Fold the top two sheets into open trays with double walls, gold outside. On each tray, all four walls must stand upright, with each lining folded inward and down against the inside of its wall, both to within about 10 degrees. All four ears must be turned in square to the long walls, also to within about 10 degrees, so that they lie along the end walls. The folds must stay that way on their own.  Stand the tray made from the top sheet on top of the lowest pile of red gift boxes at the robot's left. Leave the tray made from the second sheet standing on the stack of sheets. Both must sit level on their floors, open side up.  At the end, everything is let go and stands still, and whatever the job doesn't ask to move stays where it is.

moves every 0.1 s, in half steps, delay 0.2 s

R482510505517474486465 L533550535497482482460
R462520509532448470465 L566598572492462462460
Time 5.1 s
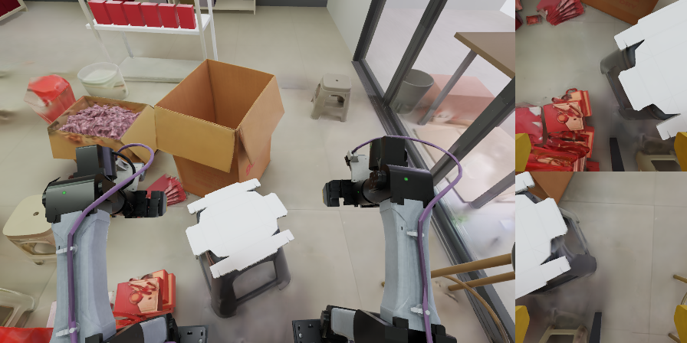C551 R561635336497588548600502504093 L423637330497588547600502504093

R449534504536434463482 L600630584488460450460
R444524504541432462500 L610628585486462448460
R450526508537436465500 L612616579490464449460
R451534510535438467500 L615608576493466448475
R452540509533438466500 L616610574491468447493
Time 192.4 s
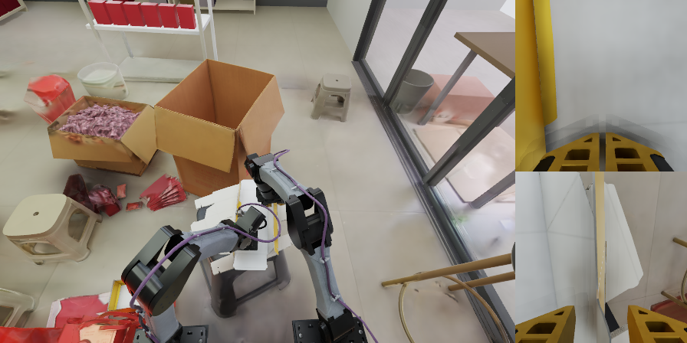C551 R519700369527596505596473497033 L490711337507593537600496492000

R454480520509494569519 L476554470480500513500
R447480518510490578512 L476554470480500513500
R451482517511490583522 L476554470480500513500
R457482518513490583517 L476554470480500513500
R468492522514492579521 L476554470480500513500
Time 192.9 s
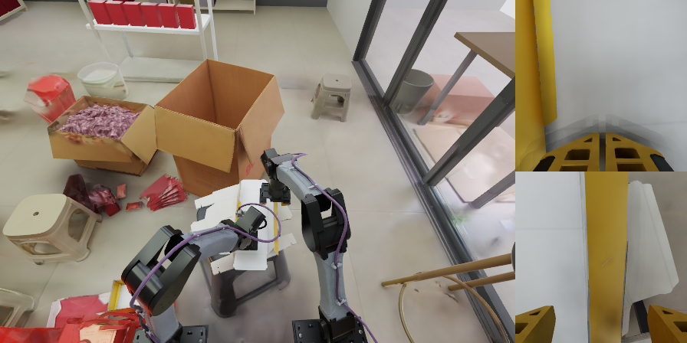C551 R516698369489599507599512496065 L490711337507593537600496492000

R475498522513492575513 L476554470480500513500
R479522515507494567506 L476554470480500513500
R481538507503496559500 L476554470480500513500
R480536504499498546500 L476554470480500513500
R480534503496500534500 L476554470480500513500
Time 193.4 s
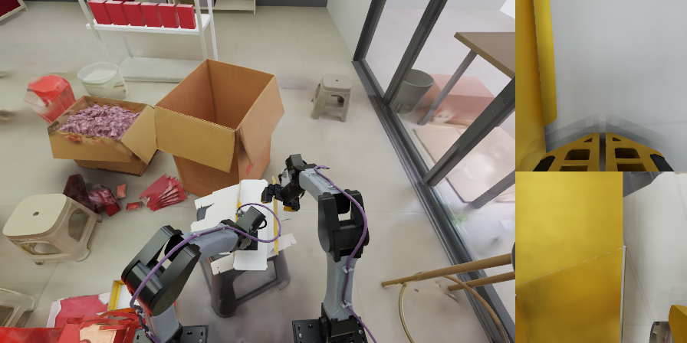C551 R518702369451587508587549493086 L490711337507593537600496492000

R463522506496500520494 L476554470480500513500
R450520500493500508494 L476554470480500513500
R454504501493504494500 L476554470480500513500
R458488502494504479500 L476554470480500513500
R463500506492504471500 L476554470480500513500
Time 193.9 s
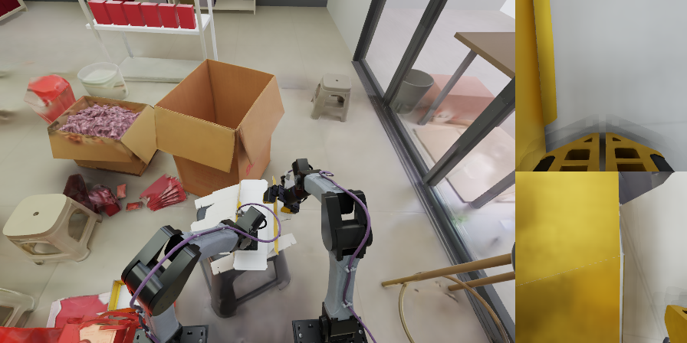C551 R514703368443582509581557492081 L490711337507593537600496492000

R468510509492506464500 L476554470480500513500
R467508505495502474500 L476554470480500513500
R463502504499498483500 L476554470480500513500
R472506502497498489500 L476554470480500513500
R480510503495500494500 L476554470480500513500
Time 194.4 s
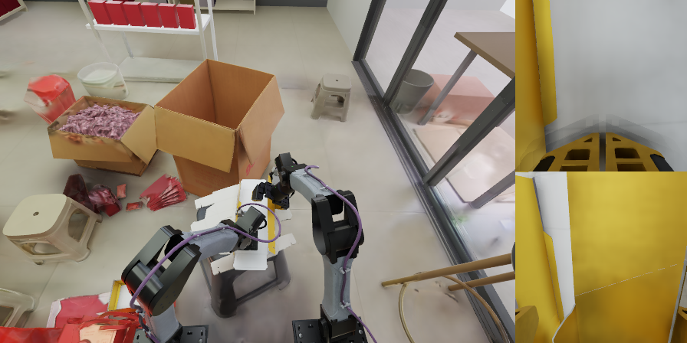C551 R507699370456589511589545495081 L490711337507593537600496492000

R487514502495502496500 L476554470480500513500
R488514505 L476554470480500513500
R488514505 L476554470480500513500
R488514505 L476554470480500513500
R489514503 L476554470480500513500
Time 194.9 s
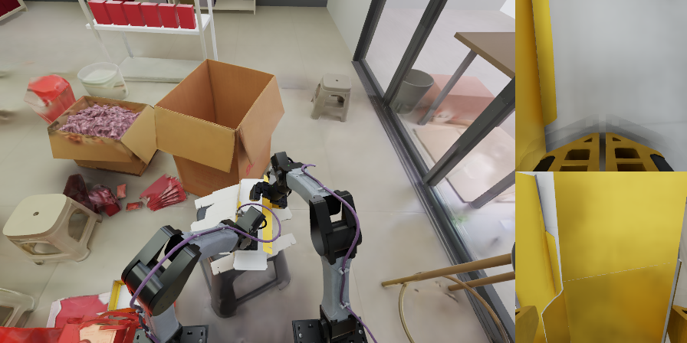C551 R506698370457590511590543494081 L490711337507593537600496492000

R490516499 L476554470480500513500
R494512498 L476554470480500513500
R497508497 L476554470480500513500
R498504499 L476554470480500513500
L476554470480500513500
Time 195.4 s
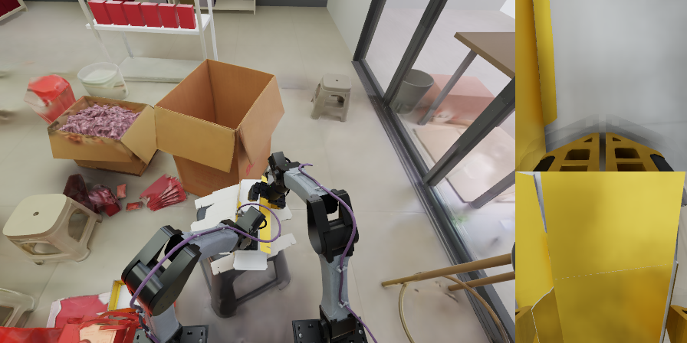C551 R505700370459591510591542494081 L490711337507593537600496492000

L476554470480500513500
L476554470480500513500
L476554470480500513500
R523476480490500472500 L476554470480500513500
R547454460479502444500 L476554470480500513500
R554428466483498437478 L476554470480500513500
R560426468489496440478 L476554470480500513500
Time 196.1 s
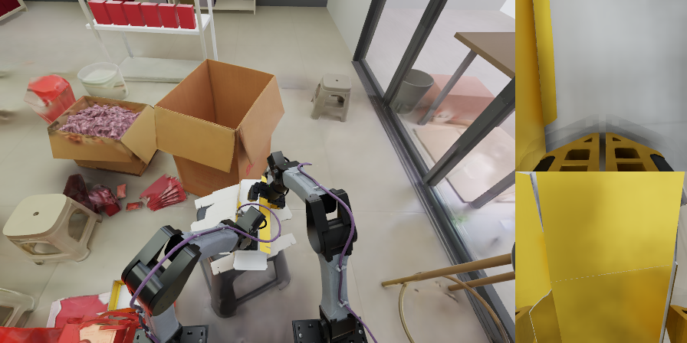C551 R505696371465593508593535493081 L490711337507593537600496492000

R573452474489498445478 L476554470480500513500
R583476479491502445489 L476554470480500513500
R562498487493502454494 L476554470480500513500
R536506492494500463500 L476554470480500513500
R521506494495500474500 L476554470480500513500
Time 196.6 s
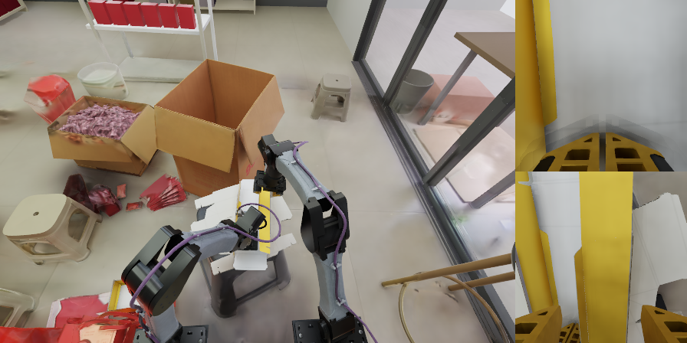C551 R511683371490599509599511494049 L490711337507593537600496492000

R519506491497500482500 L476554470480500513500
R524504488496502484500 L476554470480500513500
R528502492498502487500 L476554470480500513500
R526502491497502489500 L476554470480500513500
R524502490497502489500 L476554470480500513500
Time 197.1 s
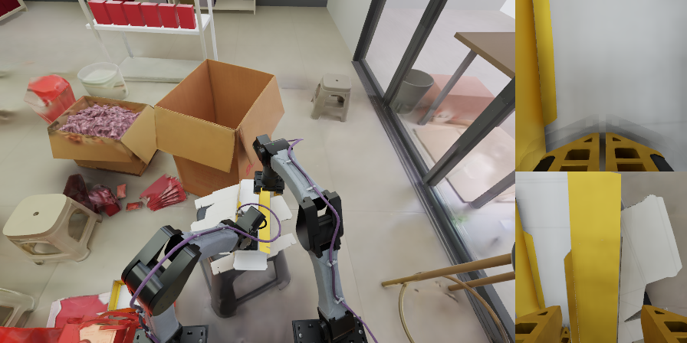C551 R510684371496600508600505495049 L490711337507593537600496492000

R521502492497502491500 L476554470480500513500
R517502493498502493500 L476554470480500513500
R512502493 L476554470480500513500
R506500495 L476554470480500513500
R503496497 L476554470480500513500
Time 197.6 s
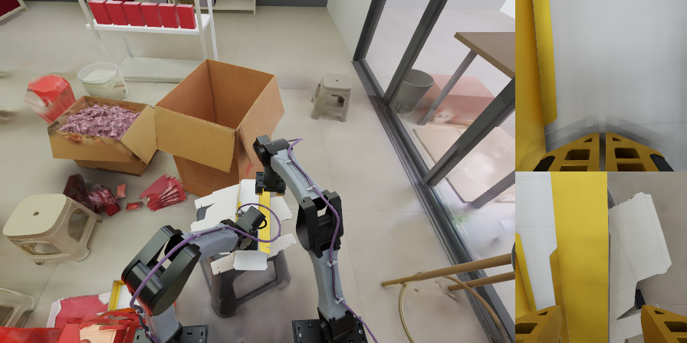C551 R512685370501600507600500495049 L490711337507593537600496492000

R500492500 L476554470480500513500
R498494499 L476554470480500513500
R498494499 L476554470480500513500
R498494499 L476554470480500513500
R499492502 L476554470480500513500
R498490501 L476554470480500513500
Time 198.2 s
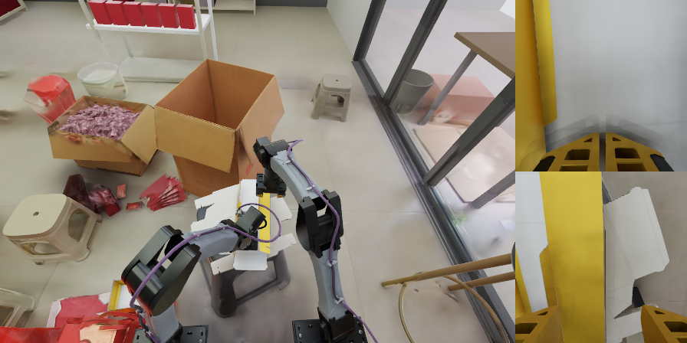C551 R513686370502600506600499495049 L490711337507593537600496492000

R498492501 L476554470480500513500
R498490501 L476554470480500513500
R499492502 L476554470480500513500
R499492504 L476554470480500513500
R498492501 L476554470480500513500
R497496503 L476554470480500513500
R498498501 L476554470480500513500
L476554470480500513500
L476554470480500513500
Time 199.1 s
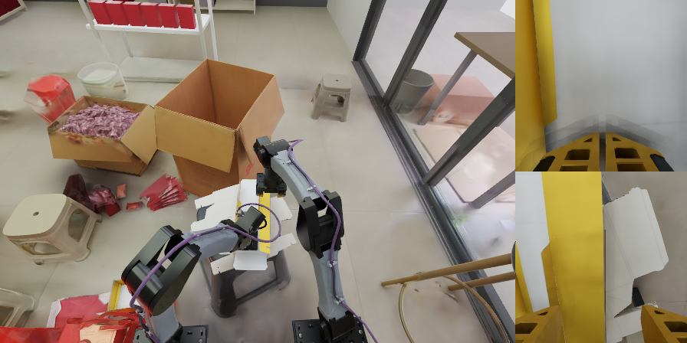C551 R513685370501600507600499495049 L490711337507593537600496492000

R493508510507500504505 L476554470480500513500
R488518519513500506505 L476554470480500513500
R488540519513500506500 L476554470480500513500
R486556519509500505500 L476554470480500513500
R483574514501500504500 L476554470480500513500
R481582509492500506500 L476554470480500513500
R480588504486498506500 L476554470480500513500
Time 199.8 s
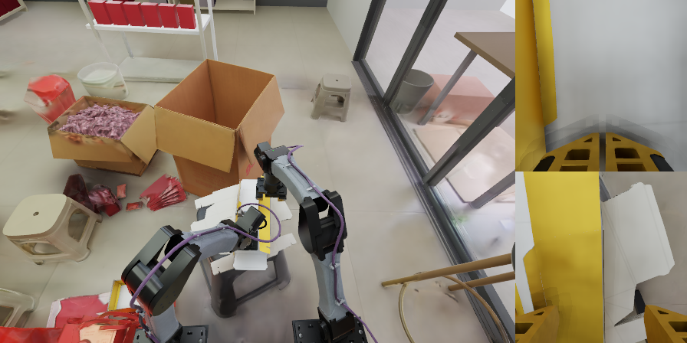C551 R513691369501600507600499494053 L490711337507593537600496492000

R481582501486498504500 L476554470480500513500
R495588503479500502487 L476554470480500513500
R507588506474500503487 L476554470480500513500
R507580506477500501493 L476554470480500513500
R507576504473498500489 L476554470480500513500
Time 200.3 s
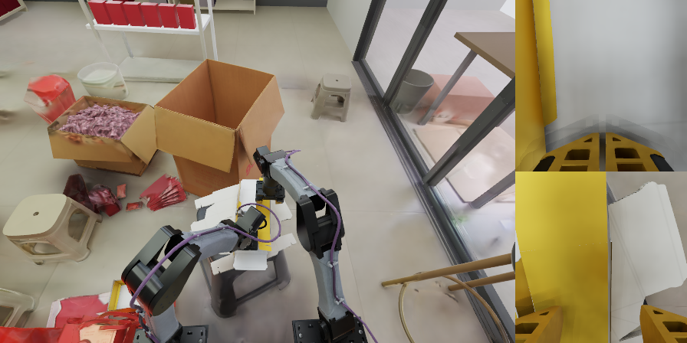C551 R512697370500600505600501494040 L490711337507593537600496492000

R504570499470498502489 L476554470480500513500
R501562496473496500494 L476554470480500513500
R503560497477496501486 L476554470480500513500
R504554495479496500486 L476554470480500513500
R502548499483496501492 L476554470480500513500
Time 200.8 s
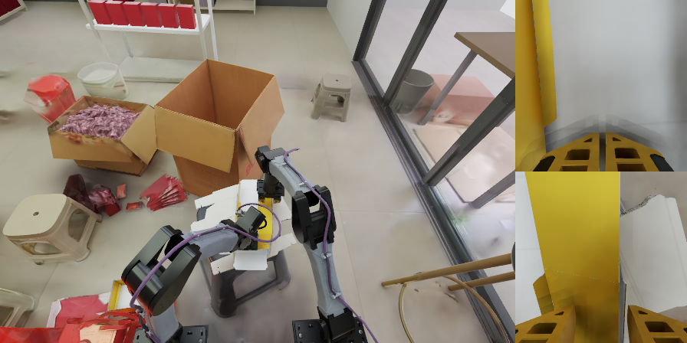C551 R513702374499600498600501493024 L490711337507593537600496492000

R502544499487498502483 L476554470480500513500
R504542501491498502483 L476554470480500513500
R499544502492498498495 L476554470480500513500
R496544501493500494500 L476554470480500513500
R496544501493500496500 L476554470480500513500
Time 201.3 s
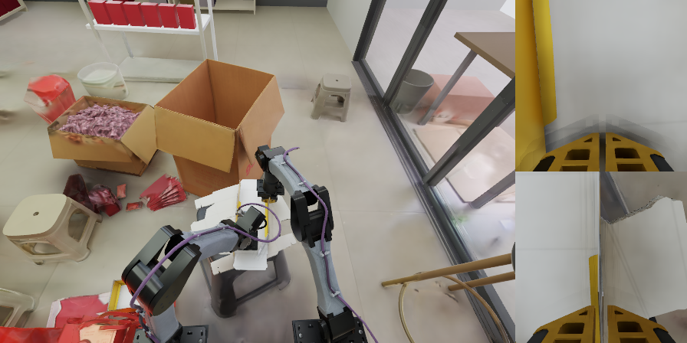C551 R513702374498600496600502495004 L490711337507593537600496492000

R498544501493500496500 L476554470480500513500
R501544502493502496497 L476554470480500513500
R501544502493502496497 L476554470480500513500
R501544502493502496497 L476554470480500513500
R501544502493502496497 L476554470480500513500
R501544502493502496497 L476554470480500513500
R502542501495502496497 L476554470480500513500
R499542502495502496497 L476554470480500513500
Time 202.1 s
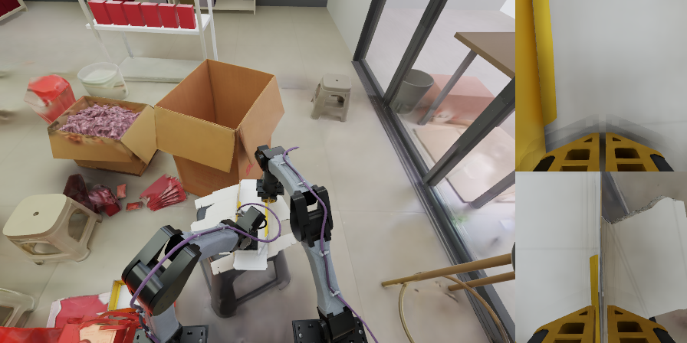C551 R512702374499600495600501496003 L490711337507593537600496492000

R499542502495502496498 L476554470480500513500
R502534501495502496514 L476554470480500513500
R501526502495502496508 L476554470480500513500
R501532502495502496506 L476554470480500513500
R501530502 L476554470480500513500
R504528499 L476554470480500513500
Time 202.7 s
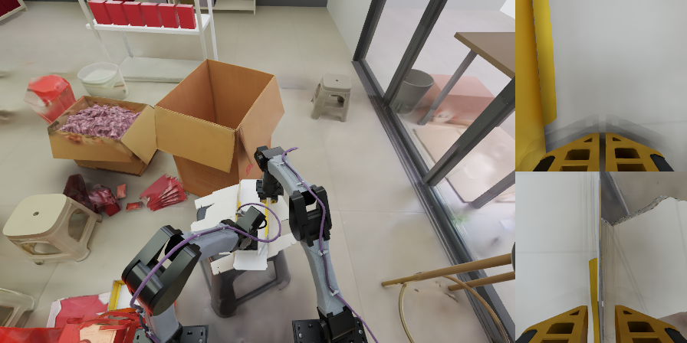C551 R512704374499600494600500494012 L490711337507593537600496492000

R502526499 L476554470480500513500
R502526499 L476554470480500513500
R503526497 L476554470480500513500
R506526495 L476554470480500513500
R506526495 L476554470480500513500
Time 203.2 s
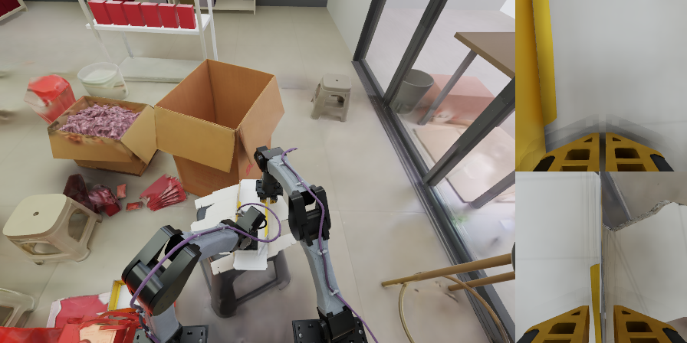C551 R512704375499600495600501494012 L490711337507593537600496492000

R506526495 L476554470480500513500
R504524495 L476554470480500513500
R504518495 L476554470480500513500
R503510497 L476554470480500513500
L476554470480500513500
L476554470480500513500
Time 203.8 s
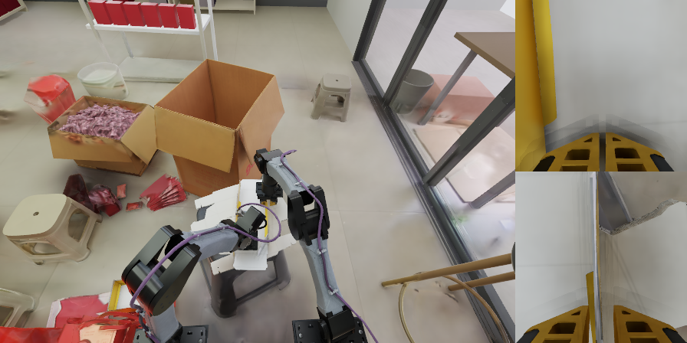C551 R512708374501600493600499494012 L490711337507593537600496492000

L476554470480500513500
L476554470480500513500
L476554470480500513500
L476554470480500513500
L476554470480500513500
L476554470480500513500
L476554470480500513500
L476554470480500513500
L476554470480500513500
L476554470480500513500
L476554470480500513500
L476554470480500513500
L476554470480500513500
L476554470480500513500
R498498499500500500489 L476534474471502519500
R499502498500500500489 L477514479462504524500
R502500494498500499500 L479452481467504521500
R503500489494502498500 L482392482478504512500
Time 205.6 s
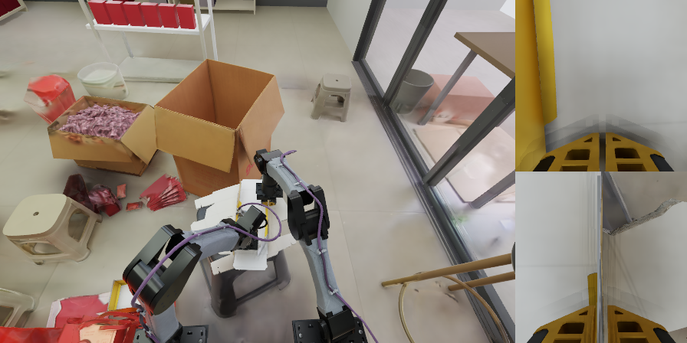C551 R512708374501600493600499495003 L490712337503595532600499492000

R501470496498508499500 L492348493491506502500
R498442501502514501498 L506318514507508492500
R491424495508538507498 L464350508512506487500
R486422485513560512498 L414402489509500490500
R488438463509570511498 L378448462503478497500
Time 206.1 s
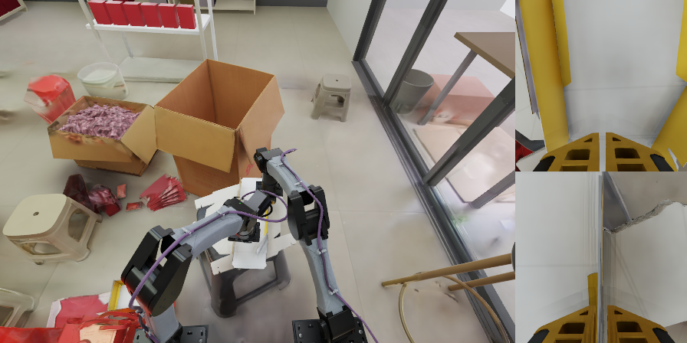C551 R512704375500600495600500491003 L490691336502597525599501489000

R480442463512574514498 L379470449499458502500
R470450468514574515498 L400474443500456500500
R465460464512572514498 L408472443502452501500
R459466463511572514498 L405472442504452501500
R458468460508574515498 L405472442504452501500
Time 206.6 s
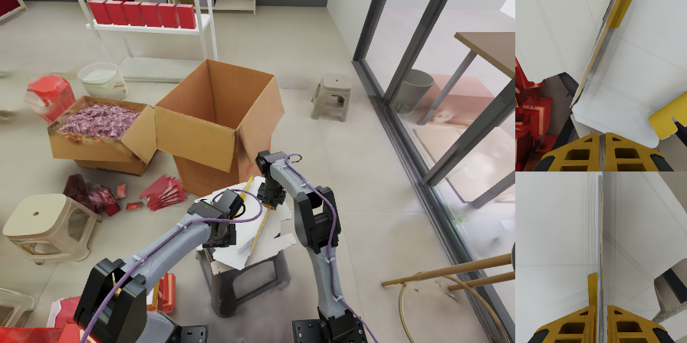C551 R513701364500600495588498452003 L468687323497598520600501509000

R454466459508574515498 L408474452506454500500
R452464457508574515498 L413476464509454498500
R449464455508576515498 L462508514513470500500
R447466455507576517498 L514542558515488500500
R442468456507568517498 L525564557510498503500
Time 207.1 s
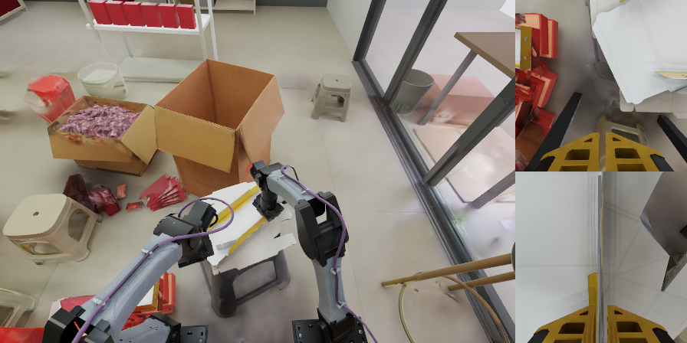C551 R509701353499600496562497422003 L452685313492598517593501537000

R440472455507560517498 L520566546512500502500
R452498471503536511498 L505530531515498500500
R467526484498514508498 L501502525515498500500
R484530497498506506498 L500482535517498499500
R495532496497504503498 L497476537518496497500
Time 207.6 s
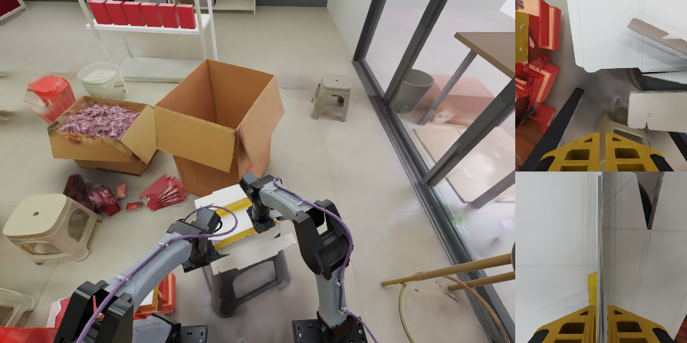C551 R502702344498600498539499408003 L454698313490599512593505536000

R495526494495504503498 L497476537518496497500
R492516498496504505498 L500476535518496497500
R490508499496504505498 L500476535518496497500
R490506497496504505498 L500476535518496497500
R491506495496504505498 L500476535518496497500
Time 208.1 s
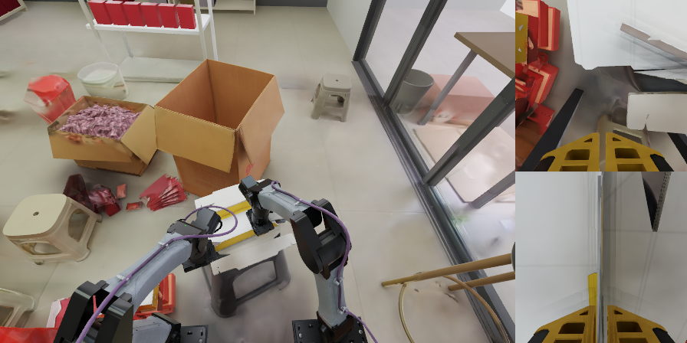C551 R502706344498600498539499408003 L454698313490599512593505536000

R491506495496504505498 L500476535518498497500
R493504496497504503498 L500478534515498498500
R495504496 L502478528513498498500
R497502497 L502484521511500499500
L500490513506500500500
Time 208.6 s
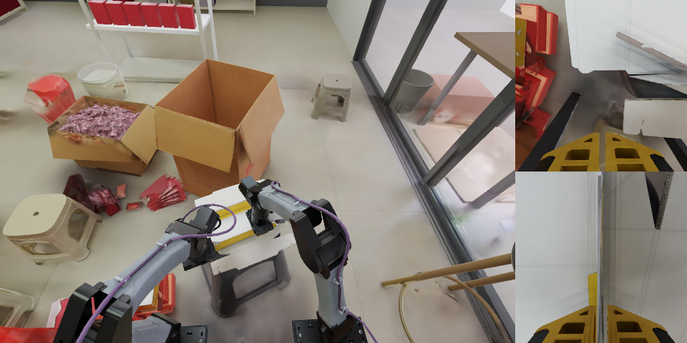C551 R502706344497600497538499408003 L454696316492598516593502538000

L499496504
hold
hold
hold
L509526511502502501500
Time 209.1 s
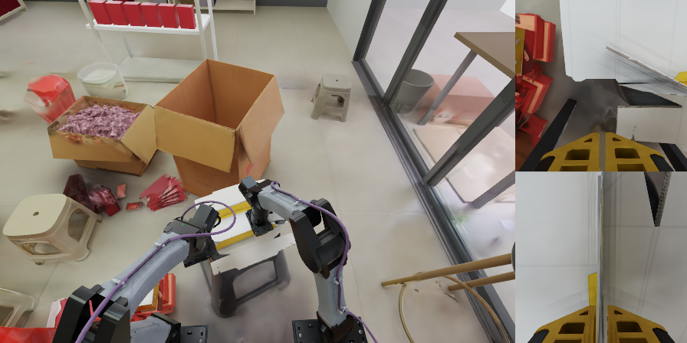C551 R502706343496600497537498407003 L454695318492598519592500538000

L518554522506504500500
L519556520
L503576511495504503500
L493582508489506501500
L488566526489506501500
L487544538490506499500
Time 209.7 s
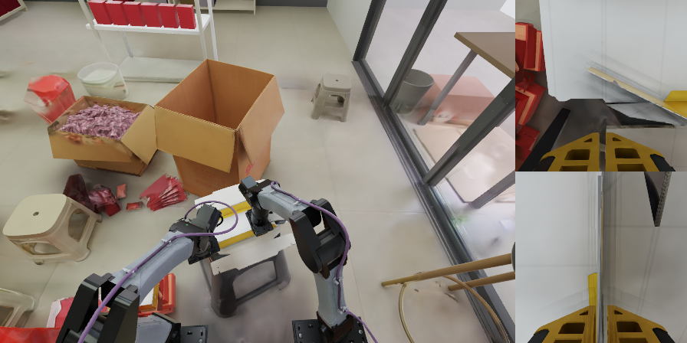C551 R502706343496600497537498407003 L456701324492597524593498538000

L491524550490506497500
L499510558491504495500
L505510539491504495500
L514514523489504495500
L521518508487504496500
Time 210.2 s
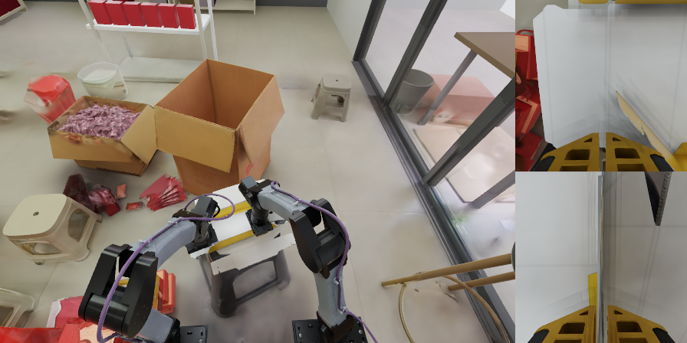C551 R502706343496600497537499407003 L452704335490597522592501539000

L524518509487504496500
L521520498484504497500
L519522491486502498500
L521522485484502497500
L523524486486502498500
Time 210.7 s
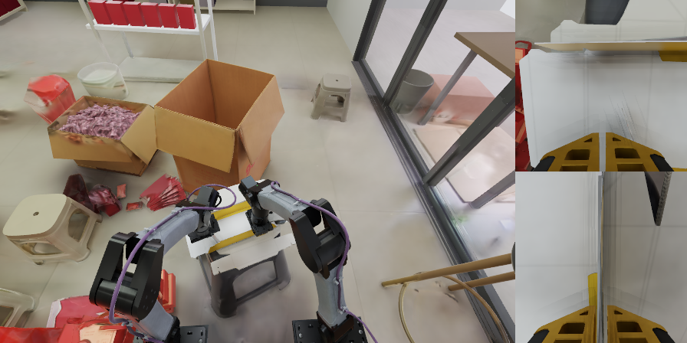C551 R502706343496600497537499407003 L453703341491597524592499539000

L524522488486502498500
L524522488486502498500
L516522488488500498500
L510524486490498499500
L508526481490498499500
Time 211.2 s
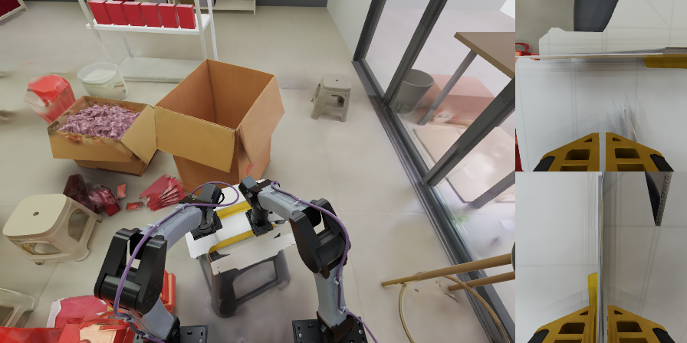C551 R502706343496600497537499407003 L456702344491597524592499538000

L508526479490498499500
L506526479487500500500
L506526479487500500500
L506526479487500500500
L506524479489500501500
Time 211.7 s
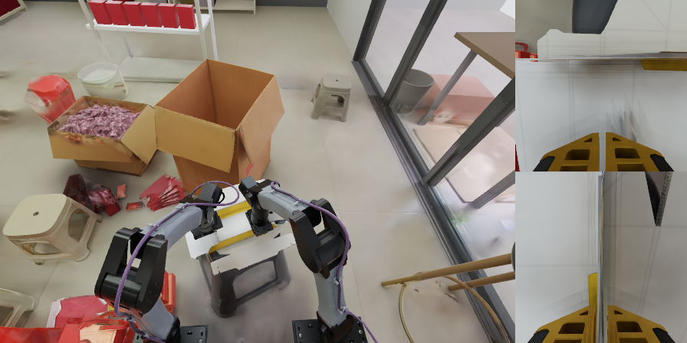C551 R502706343496600497537499407003 L456703344491597524592499539000

L507518483492500500500
L504512487494500498500
L500508487
L499508489
L499508489
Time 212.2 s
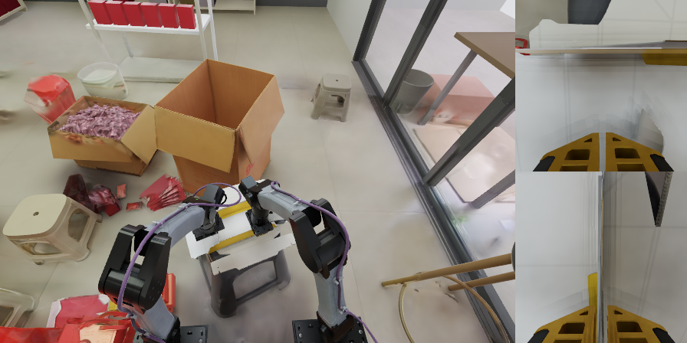C551 R502706343496600497537499407003 L457705343491597522592500540000

L500504494
L499502496
hold
hold
hold
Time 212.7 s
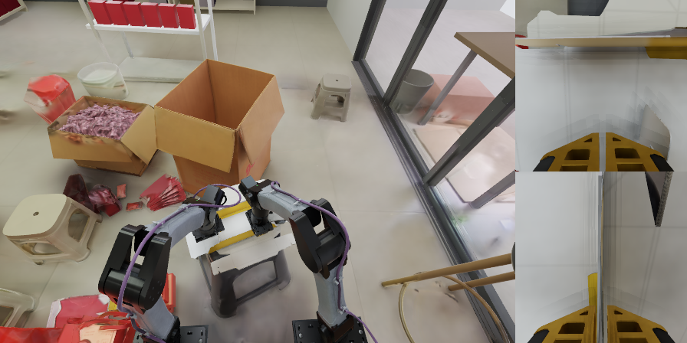C551 R502706343496600497537499407003 L457705342491598520592500539000

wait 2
L484472491498502499500
L468442480497504497500
L466416490499508498500
L468390509504510495500
L473410548507512496500
L469442570506512495500
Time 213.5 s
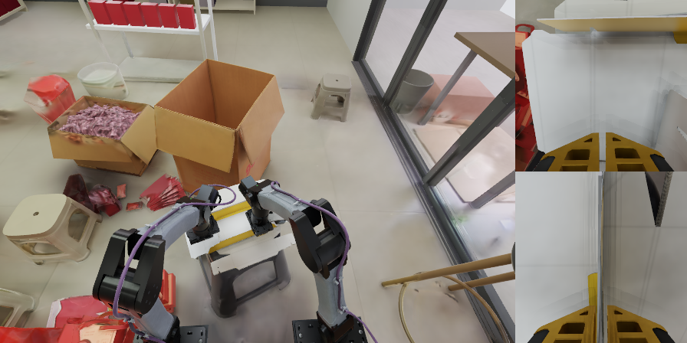C551 R502706343496600497537499407003 L452700338492599514592502540000

L461476574502510499500
L456498577500508500500
L456498579504508499500
L453488586511506499500
L467480567513506500500
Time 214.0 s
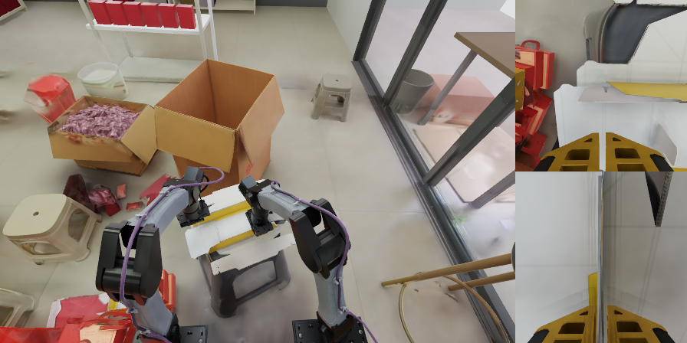C551 R502706343496600497537499407003 L444696351493599514592501539000

L478502554515504500500
L486520542513504500500
L486532540513502500500
L487530536513500500500
L492528527510500501500
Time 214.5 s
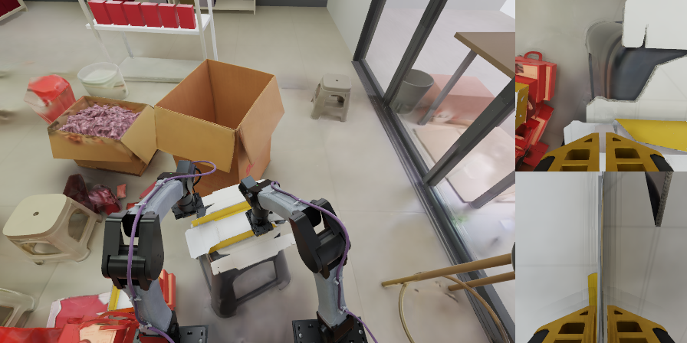C551 R502706343496600497537499407003 L439698358493598517592500539000

L499520525513502500500
L500520521511502499500
L503518518510502501500
L503516520510502501500
L504514522510502501500
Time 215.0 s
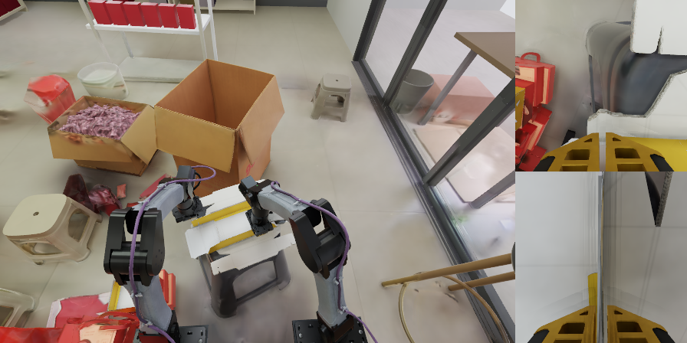C551 R502706343496600497537499407003 L438704357493598517592500540000

L501512517508502502500
L503510511505502506500
L503506511505500504500
L502504513505500504500
L500502515505500504500
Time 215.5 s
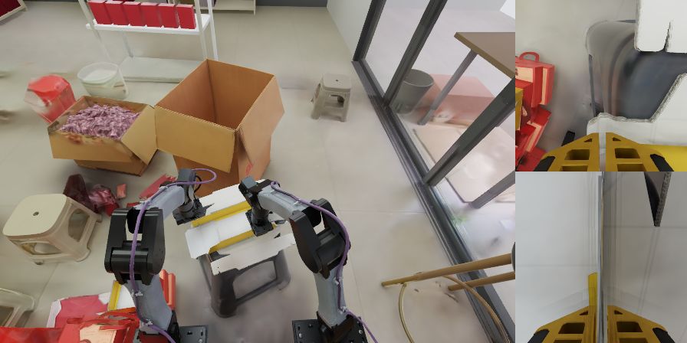C551 R502706343496600497537498407003 L439707357493598517592500540000

L500502515505500504500
L500500515505500504500
L500500515505500504500
L500498515505500504500
L498498514505500504500
L497496511505500504500
L497494510
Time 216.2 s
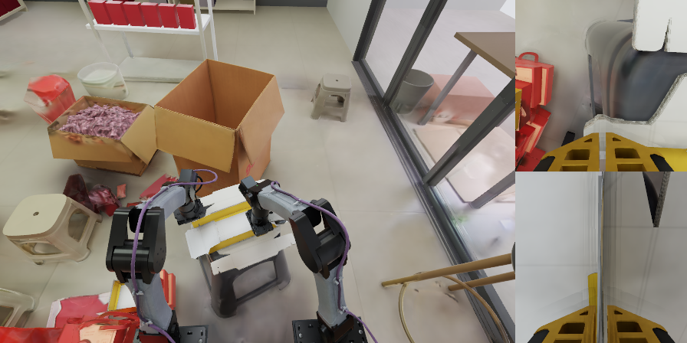C551 R502706343497600497537498407003 L439707358493598517592500539000

L498494506
L499496504
L499496502
L501496502
L501496502
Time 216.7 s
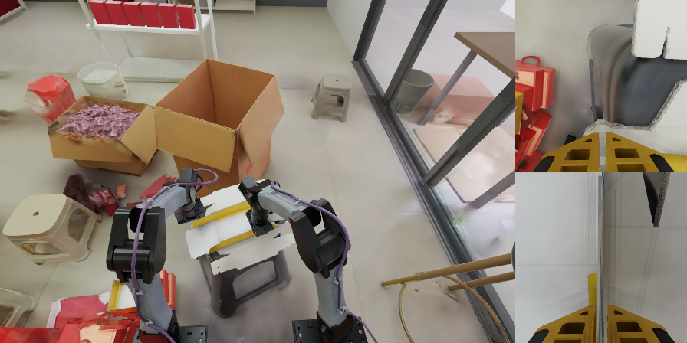C551 R502706343497600497537498407003 L439707358491598518592501540000

L501496502
L499496502
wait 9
L506480495506496500500
L510462486515492500500
L523464463513492500500
L534470441510492501500
L543484433504492501500
L543498433500494500500
L533502445498494499500
L529504452496494499500
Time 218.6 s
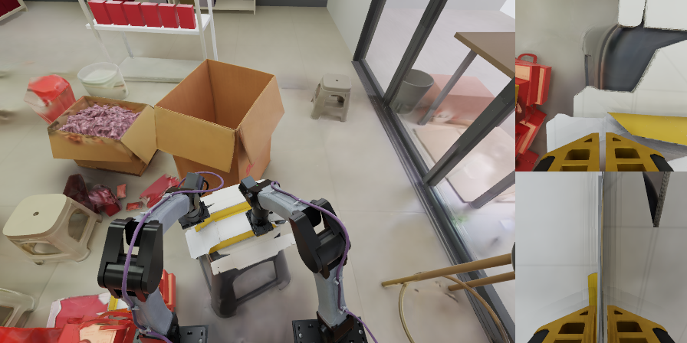C551 R502706343497600497537498407003 L446702351491597523591499542000

L524502461496496501500
L524502461495498503500
L518504461493498502500
L510508466493500502500
L505512470491500502500
